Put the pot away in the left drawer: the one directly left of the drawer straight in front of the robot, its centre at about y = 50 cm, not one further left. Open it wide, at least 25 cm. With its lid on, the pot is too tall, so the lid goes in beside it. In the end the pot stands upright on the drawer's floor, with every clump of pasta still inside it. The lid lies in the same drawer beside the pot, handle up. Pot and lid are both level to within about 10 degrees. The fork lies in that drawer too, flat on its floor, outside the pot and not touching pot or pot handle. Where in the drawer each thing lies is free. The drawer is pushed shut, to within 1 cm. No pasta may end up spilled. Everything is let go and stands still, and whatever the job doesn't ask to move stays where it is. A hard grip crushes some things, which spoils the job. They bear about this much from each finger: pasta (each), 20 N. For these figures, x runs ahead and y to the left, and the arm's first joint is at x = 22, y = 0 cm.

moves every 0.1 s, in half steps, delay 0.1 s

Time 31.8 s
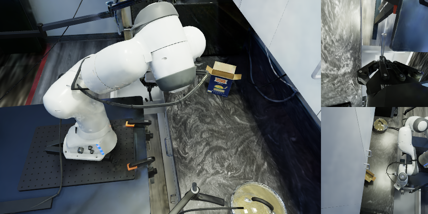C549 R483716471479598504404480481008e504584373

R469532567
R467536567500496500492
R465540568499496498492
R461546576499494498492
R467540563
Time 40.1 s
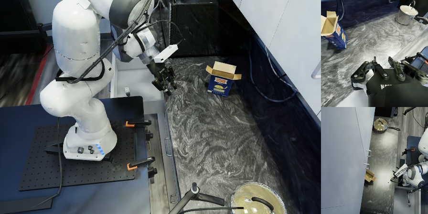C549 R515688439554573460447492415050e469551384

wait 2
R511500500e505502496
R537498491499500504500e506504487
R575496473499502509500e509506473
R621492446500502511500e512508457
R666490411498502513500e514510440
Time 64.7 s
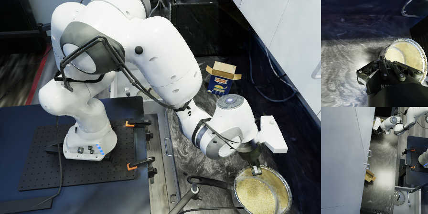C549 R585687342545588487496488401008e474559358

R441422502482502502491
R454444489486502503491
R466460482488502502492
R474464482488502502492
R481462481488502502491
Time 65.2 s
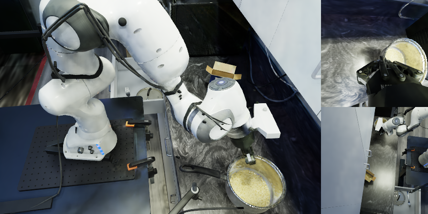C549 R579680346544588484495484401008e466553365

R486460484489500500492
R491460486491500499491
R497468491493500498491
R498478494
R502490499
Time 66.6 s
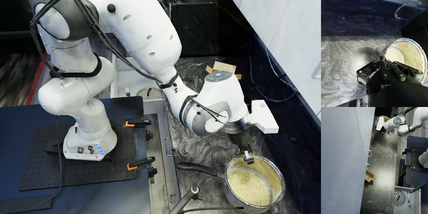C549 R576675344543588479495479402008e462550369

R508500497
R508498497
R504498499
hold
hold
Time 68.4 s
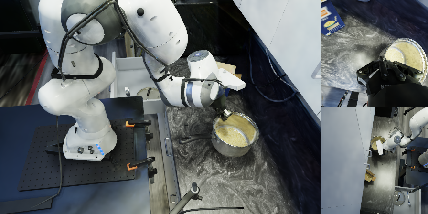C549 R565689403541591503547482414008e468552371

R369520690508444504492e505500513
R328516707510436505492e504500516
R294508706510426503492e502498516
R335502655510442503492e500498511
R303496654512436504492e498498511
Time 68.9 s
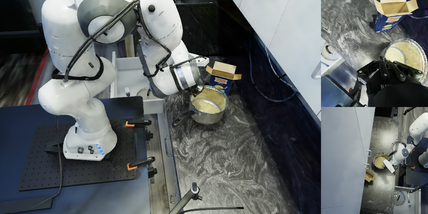C549 R536693443533592523581485443008e470552374

R283490640511428502492e497498510
R249484635513418502492e495496510
R309484594511442502492e496498506
R317482570511444502492e494496502
R333480550511446500492e495498498
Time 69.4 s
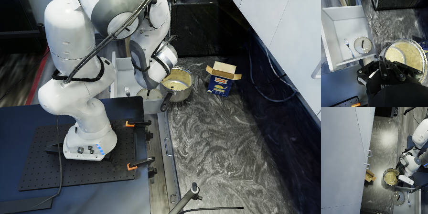C549 R497692468519590539598486485008e469552378

R332478541511446500492e496498495
R350478531511454502492e497500492
R390480520510468503492e498500490
R438482510508484505492e500502489
R469484507506494506492
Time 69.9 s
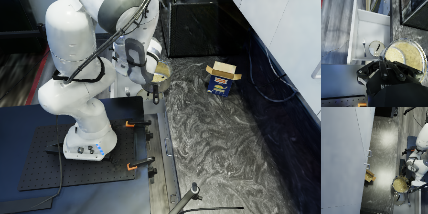C549 R472691473508589545598484515008e468551379

R483484506506498506492
R486486507506500506492
R486486507506500506492
R484486510506500506492
R486486509506500506492
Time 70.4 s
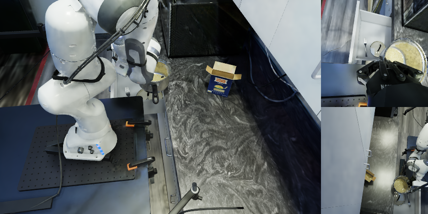C549 R471690473506588546597484517008e468551379

R490490508
R495494504
hold
hold
hold
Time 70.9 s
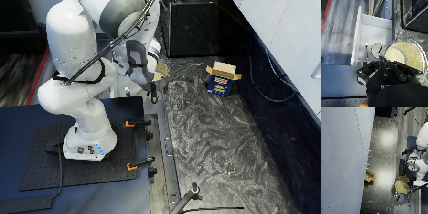C549 R469689474504587549598486516008e469552377

hold
hold
R480514516
R459526534
R441538549501498497492
R431544563
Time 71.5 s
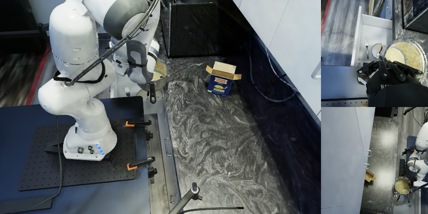C549 R467690476505587548598486516008e472553378

R430546572
R435544574504500501492
R444546580
R451548582e576570587
R455552582500498500492e564570596
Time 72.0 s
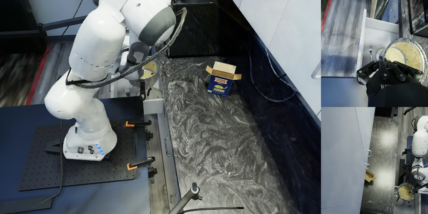C549 R455697488505587550597485516008e486563387

R460554584
R465554587
R467556586497500497492
R474558588494500496492
R478560587492500496492
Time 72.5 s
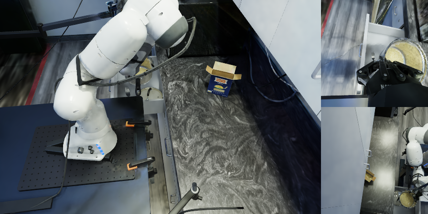C549 R447704503504586551597485517008e496574403

R482560585490500497492
R486562584488498496492
R489564582487496494492
R491564580487496494492
R492568579489496493492
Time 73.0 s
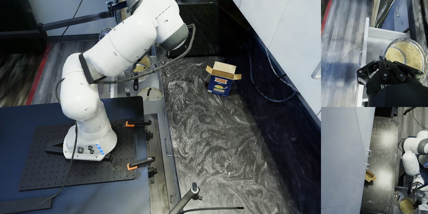C549 R444712520504587550598487515008e498586418

R494572577489496493492
R497576573489496493492
R503584567489494493492
R507590561489494493492
R511592555491494493492
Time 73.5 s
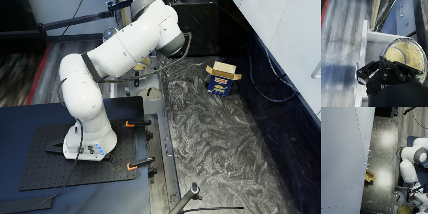C549 R444722535504588548598487515008e498600430

R509594543491494493492
R507594531491494493492
R502582518493492492492
R499570509495492491492
R497552503495492491492
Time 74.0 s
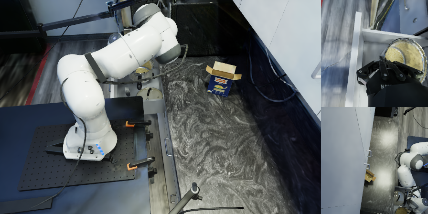C549 R447737543504589546598488514008e497613436

R497540499497492491492
R499530496497490491492
R498524494497490491492
R497522492497490491492
R497522491497490491492
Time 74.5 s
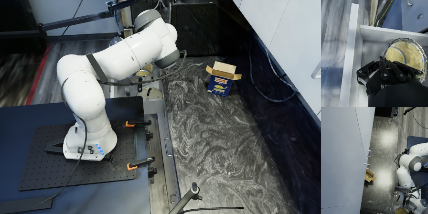C549 R447742544504589546598488514008e497619438

R494522489497490491492
R494522489497490491492
R494522489495490491492
R494522489495490491492
R493520488495490493536
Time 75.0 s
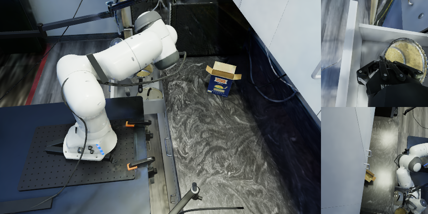C549 R448744545505588546598487514008e497620438

R493520486495490493536
R491504476495492493535
R489490464494492494525
R483450436494496494517
R480414409494498496508
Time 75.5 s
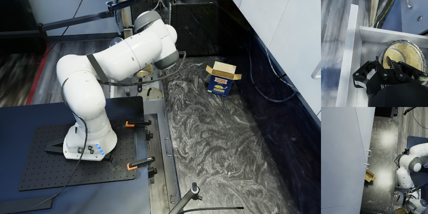C549 R447742546504588548598487515040e497619437

R477394377497508499491
R489424381494510496491
R487430364496516495494
R480454363501524497500
R469466362504532501500
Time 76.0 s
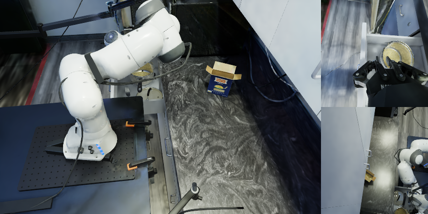C549 R442724537502586552599492509035e500606429

R474484375504528501500
R469496379507532502500
R466502383510536503500
R473506401506530500500
R466506400509532501500
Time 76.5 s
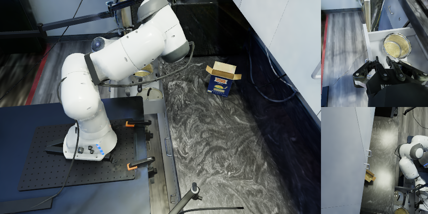C549 R435718521508581558599498488035e503600422

R462504399513536502500e502502499
R466506410511530500500
R460508408511530502500
R462510412511530502500
R461512416511528500500
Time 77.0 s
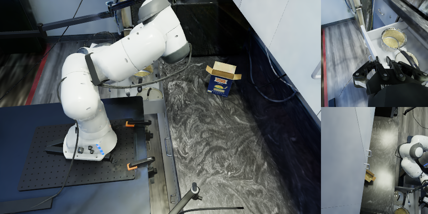C549 R429717510518576563595504468035e503601422

R467514431506520498500
R469514439506516498500e473500544
R474514446505514496500e468494546
R479512448505514496500
R481514447504512494500
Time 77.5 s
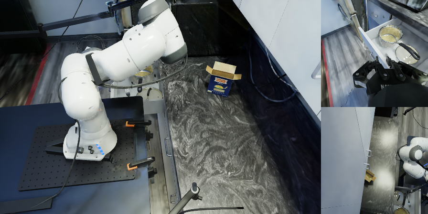C549 R424716503524572565589510456035e502604426

R486514450502510493500
R488516449500508494500e467490539
R491518450500508494500e467488539
R492518450500508494500
R497518450497508492500
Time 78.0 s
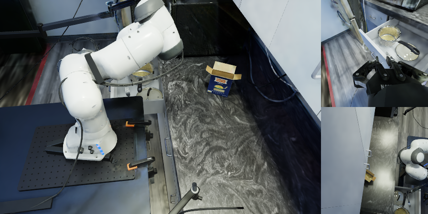C549 R420715500528569567586514450035e499604431

R502520453495504491500
R505522456492504490500
R510522456492502490500
R510522458492502490500
R508522459491500493500
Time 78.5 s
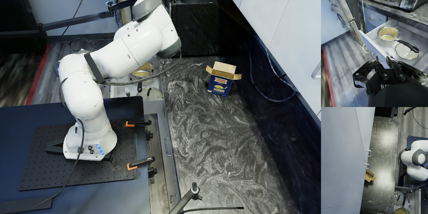C549 R419715499529567568585515449035e497604433

R508524459491500493500
R507520466493500492500e482486515
R506512476495500493500e484486514
R503504490
R504498501
